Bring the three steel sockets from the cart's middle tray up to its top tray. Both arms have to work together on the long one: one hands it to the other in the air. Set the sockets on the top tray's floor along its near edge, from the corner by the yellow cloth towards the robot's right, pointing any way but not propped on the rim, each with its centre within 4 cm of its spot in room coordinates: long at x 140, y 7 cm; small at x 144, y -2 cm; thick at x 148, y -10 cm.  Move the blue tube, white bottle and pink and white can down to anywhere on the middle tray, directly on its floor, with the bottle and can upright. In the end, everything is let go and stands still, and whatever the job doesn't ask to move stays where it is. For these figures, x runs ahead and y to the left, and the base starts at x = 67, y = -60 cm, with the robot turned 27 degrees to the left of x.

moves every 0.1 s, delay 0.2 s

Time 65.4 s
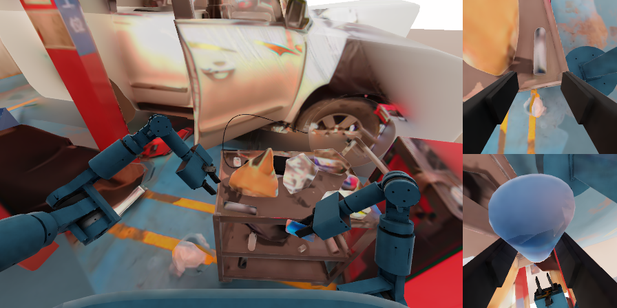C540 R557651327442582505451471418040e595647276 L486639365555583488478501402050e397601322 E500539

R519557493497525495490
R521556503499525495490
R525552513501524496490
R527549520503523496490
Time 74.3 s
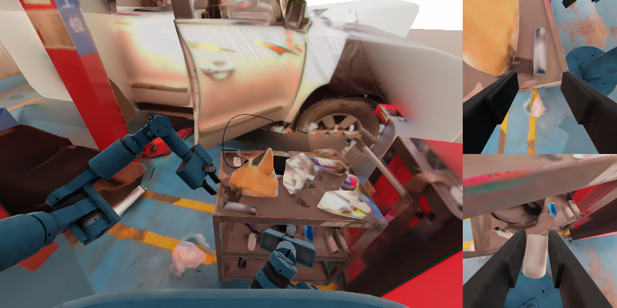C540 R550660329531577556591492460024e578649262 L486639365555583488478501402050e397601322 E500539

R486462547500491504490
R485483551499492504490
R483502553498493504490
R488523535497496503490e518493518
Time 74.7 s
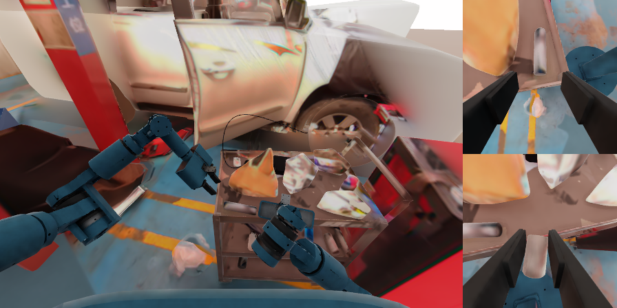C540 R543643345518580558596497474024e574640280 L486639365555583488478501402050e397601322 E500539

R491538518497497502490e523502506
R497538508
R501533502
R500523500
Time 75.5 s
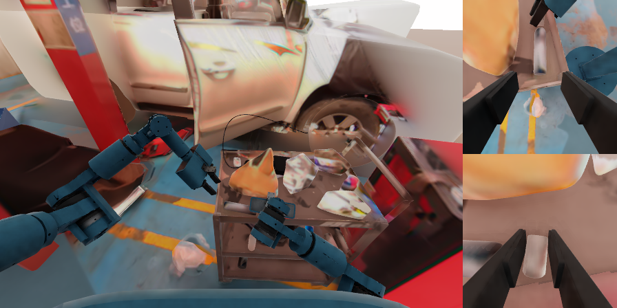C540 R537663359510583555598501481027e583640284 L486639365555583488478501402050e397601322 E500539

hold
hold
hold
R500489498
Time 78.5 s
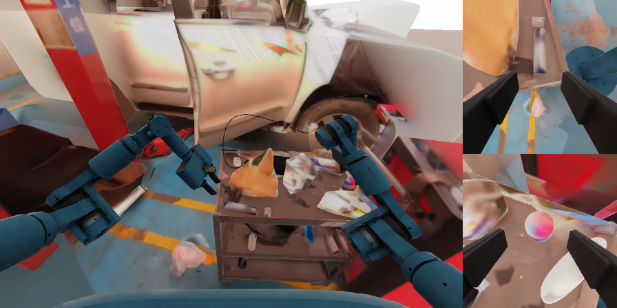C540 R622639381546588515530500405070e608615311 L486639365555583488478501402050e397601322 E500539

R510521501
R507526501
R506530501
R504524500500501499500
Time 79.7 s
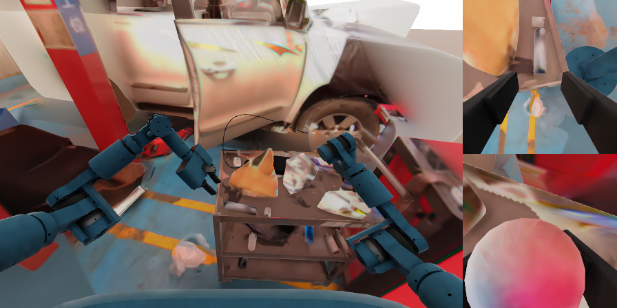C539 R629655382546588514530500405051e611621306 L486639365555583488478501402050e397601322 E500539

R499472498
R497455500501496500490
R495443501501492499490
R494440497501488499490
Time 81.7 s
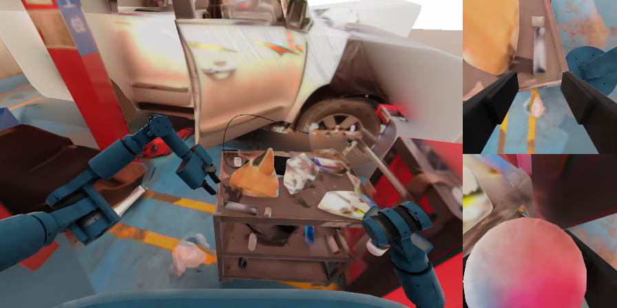C540 R624656323540587528556501417051e616650264 L486639365555583488478501402050e397601322 E500539

R464552496499484500490
R466551502498479500490
R467551508499475500490
R469548515499473499490e516497479
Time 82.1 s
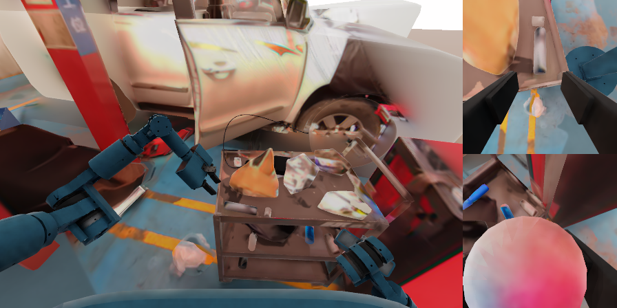C540 R611676322535587535569501428051e612655243 L486639365555583488478501402050e397601322 E500539

R469545520499471499490e516496493
R471538532500472500490
R475533539500473499490
R483528548505476499490
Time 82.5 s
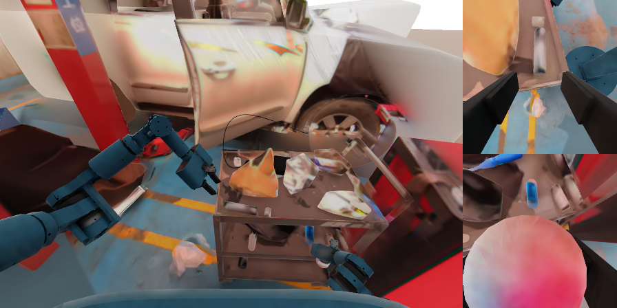C540 R593699332515587546595501468051e620654235 L487639365555583488478501402050e397601322 E500539

R489527552510478499490
R498534541506481498490
R503542531501483497490
R502537520496489498490
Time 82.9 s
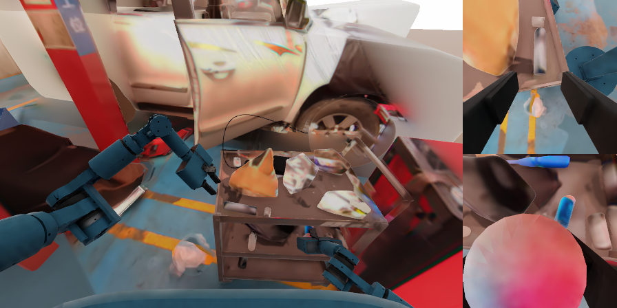C539 R585713352497583556600500505051e628651246 L486639365555583488478501402050e397601322 E500539

R500532510492495499490
R498520506495497500490
R499511503497499500490
R500506501498500500522
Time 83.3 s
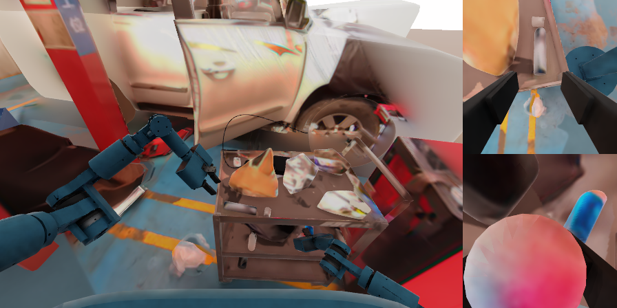C539 R586728359490586550598499520051e629648256 L486639365555583488478501402050e397601322 E500539

R500501501500500500522
R500500501500500500516
hold
hold
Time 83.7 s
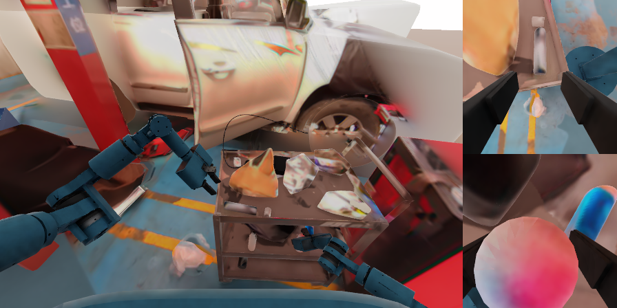C539 R586731360490587548598500521071e628648258 L486639365555583488478501402050e397601322 E500539

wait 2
R501490494501500500500
R502480488
R504473481503501500500
R506467476504502500500
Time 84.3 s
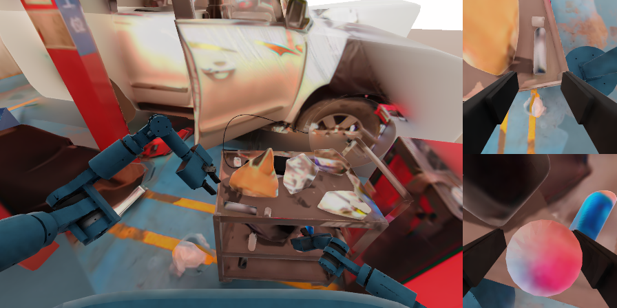C539 R584727358489587548598500522072e630648256 L486639365555583488478501402050e397601322 E500539

R516466472503504499500
R525464473503506498500
R539477483502509496500
R551489493501512493500
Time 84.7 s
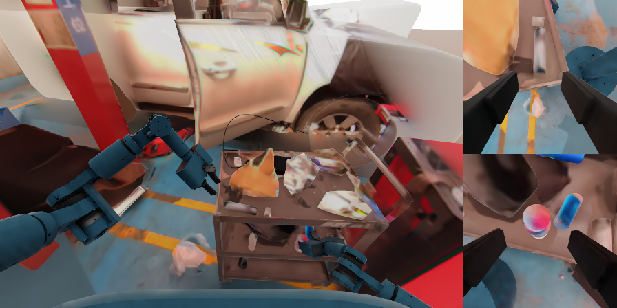C540 R589713348493584553599498517072e637647245 L486639365555583488478501402050e397601322 E500539

R548507508501512490500
R541524521502512489500
R525528527501509491500
R511527530500506492500
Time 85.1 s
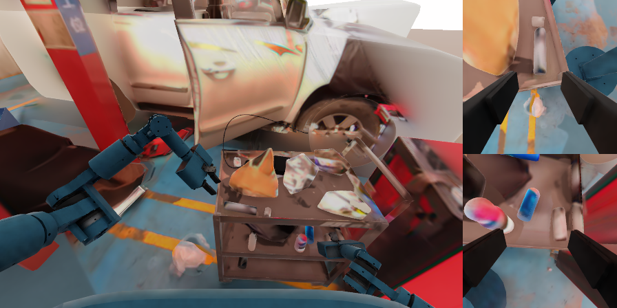C540 R611712347513583555599485499072e639647241 L487639365555583488478501402050e397601322 E500539

R505518526501505494500e474507523
R501511519500503497500e480504517
R499506509
R500501502
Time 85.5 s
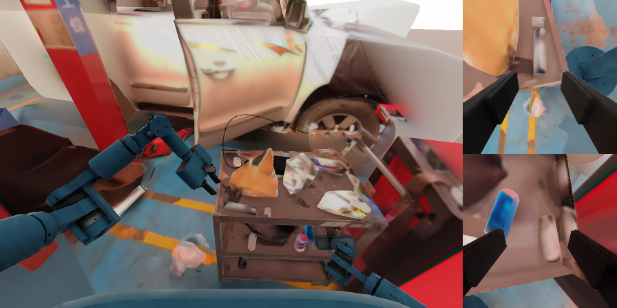C539 R616722359527580553596474490072e629649251 L486639365555583488478501402050e397601322 E500539

R500500500
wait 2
R507506502501500498500
R515512504502500497500
R517518507
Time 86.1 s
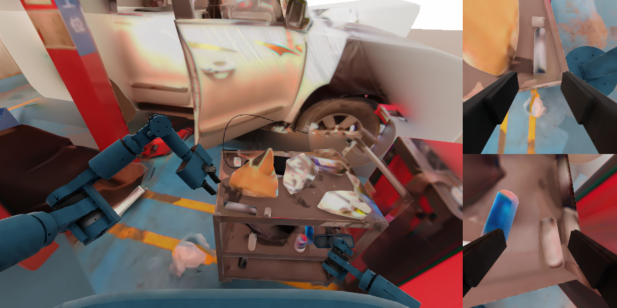C539 R617723360529580553596473489072e627650253 L486639365555583488478501402050e397601322 E500539

R516522511501501498500
R511522512500501500500
R506522511498501502500
R505515509499501502500
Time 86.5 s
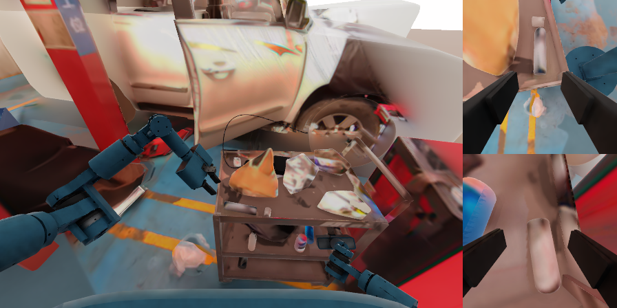C539 R624731364531578555595471487072e626649255 L486639365555583488478501402050e397601322 E500539

R502509506499500502500
R501505503499500501460
R501500502500500500460
R500500500500500500460
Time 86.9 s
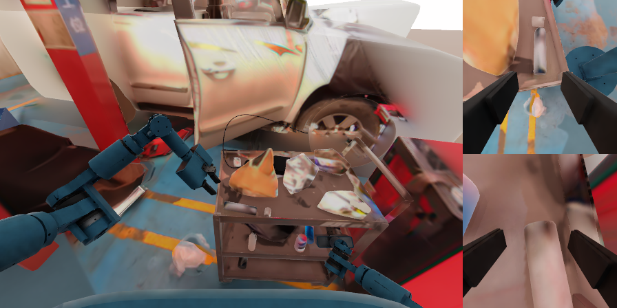C539 R626737367529580553596474487065e624649259 L486639365555583488478501402050e397601322 E500539

R499500500500500500460
R500500500500500500460
R500500500500500500460
R498489501502500499460
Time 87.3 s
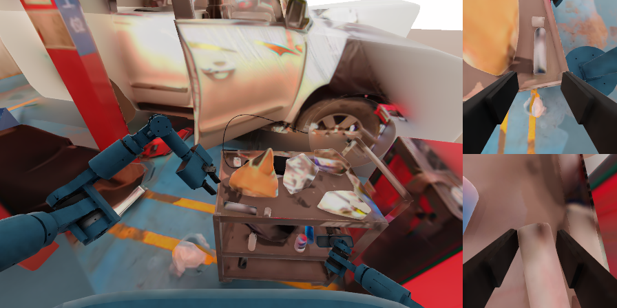C539 R626737367529580553596473487043e624649260 L486639365555583488478501402050e397601322 E500539

R496479502504499499490
R490470505509496497490
R485462507512494494490
R479462492510495495490
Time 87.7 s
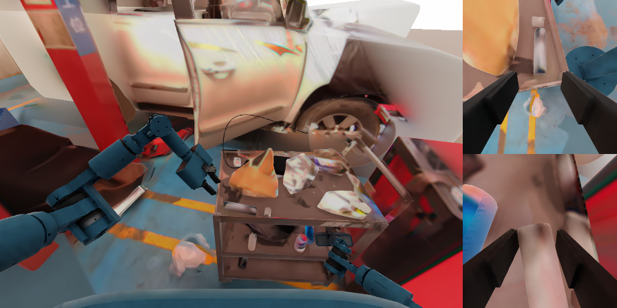C539 R622731369529576558596473488042e626649257 L486639365555583488478501402050e397601322 E500539

R476464478508495496490
R470471466503496496490
R466476458499498496490
R463478457496498496490
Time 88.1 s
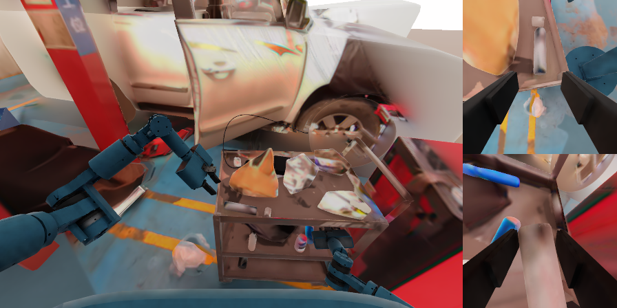C540 R614714364530565570594467490042e627651246 L486639365555583488478501402050e397601322 E500539

R461479458495498497490
R459477461494498498490
R459476462493498497490e468508484
R459469468493498498490e463507491
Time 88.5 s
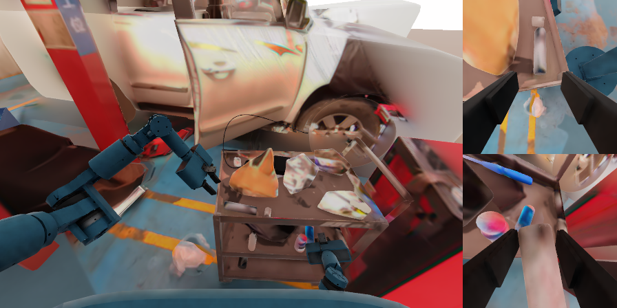C540 R599704345533567566592461495042e621653237 L486639365555583488478501402050e397601322 E500539

R459465471493498499490
R460458480493498499490
R462454486493498499490
R464450492494497500490
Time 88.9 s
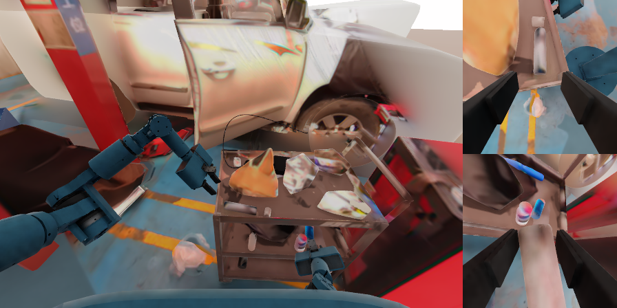C540 R584692332534572560590457501042e609656233 L486639365555583488478501402050e397601322 E500539

R466448495494497500490
R470446500495496500490e467488554
R472444503496495500490e472482562
R479443514498493500490
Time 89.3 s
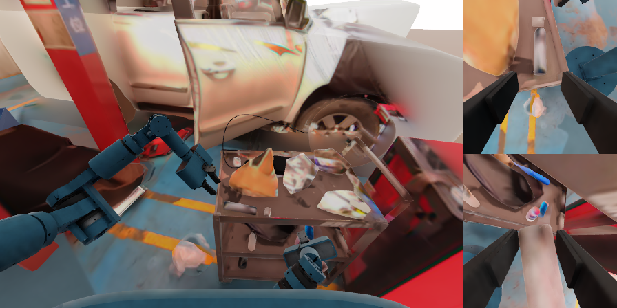C540 R568669326533579551589456511042e587654248 L486639365555583488478501402050e397601322 E500539

R482444523500492502490
R490456538501491504490
R496468551501488505490e518475556
R504485556501487505490e541481547
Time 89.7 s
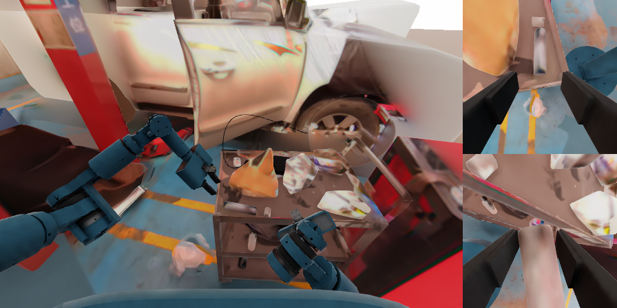C540 R559646333526581552587457523042e578645272 L486639365555583488478501402050e397601322 E500539

R511496561503486506490
R507514549502487508490
R502527538502489508490e556501499
R495531519501494507490
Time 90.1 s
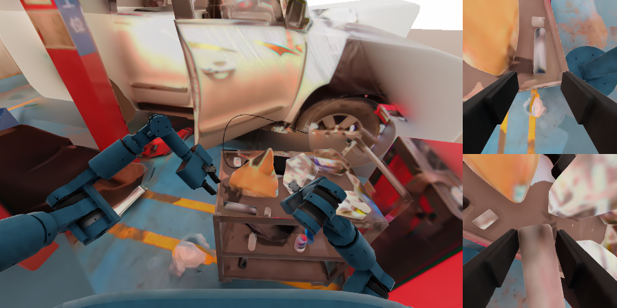C539 R559641357505582558585466541042e591639288 L486639365555583488478501402050e397601322 E500539

R490530505501498505490
R486527499501499503490e517503492
R488525497500500501490e519498499
R495517500
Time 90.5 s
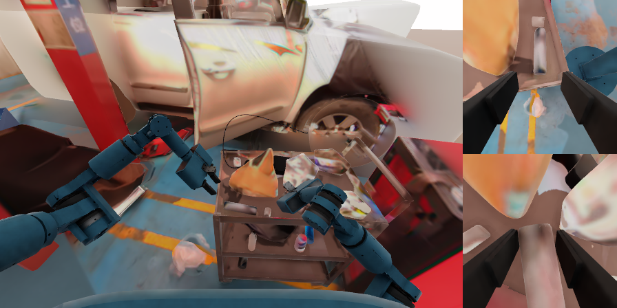C539 R555654365492580559584474547042e605641284 L486639365555583488478501402050e397601322 E500539

R498512499
R499506500500501500518e514492508
R499501500500501500518e518487514
R502499501500499499513
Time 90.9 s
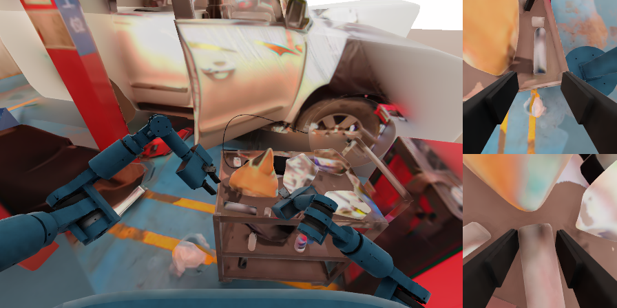C539 R552660364492580560585474547043e610641283 L486639365555583488478501402050e397601322 E500539

hold
hold
hold
R501490496
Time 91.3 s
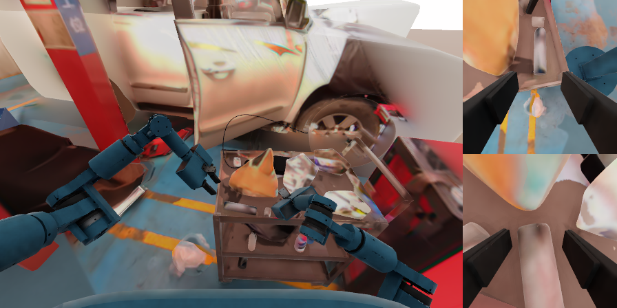C539 R552660365492580559585474546059e614638287 L486639365555583488478501402050e397601322 E500539

R501480493
R501466489
R502455485e499481525
R500457484e498480524
R502463483
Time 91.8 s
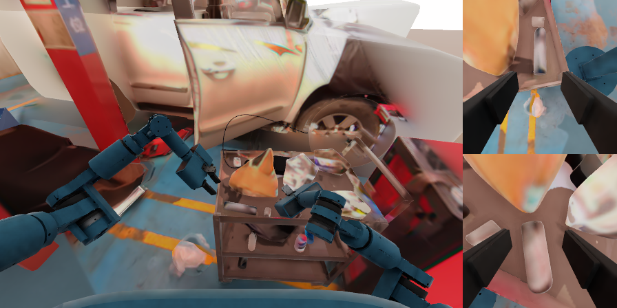C540 R553649360492580559585474547058e612635290 L486639365555583488478501402050e397601322 E500539

R500474486
R499483491
R500491495
R499497499
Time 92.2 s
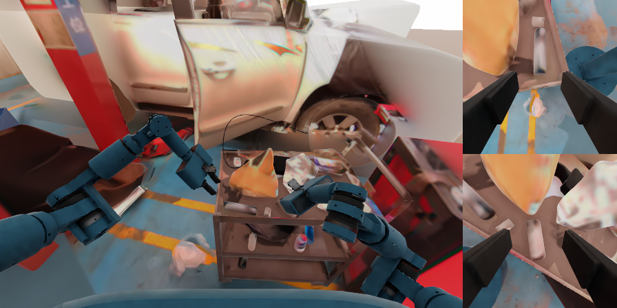C540 R554637354492580560584473547059e610630297 L486639365555583488478501402050e397601322 E500539

hold
hold
hold
hold
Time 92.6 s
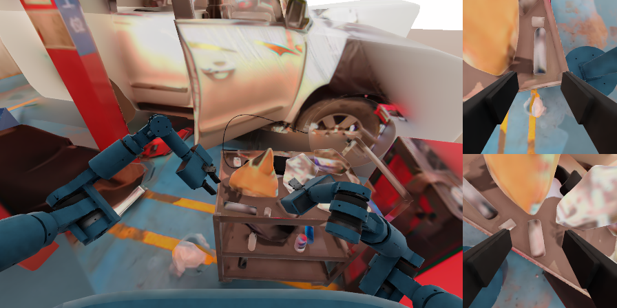C540 R553634353492580560584474547059e609629298 L486639365555583488478501402050e397601322 E500539

hold
hold
hold
hold
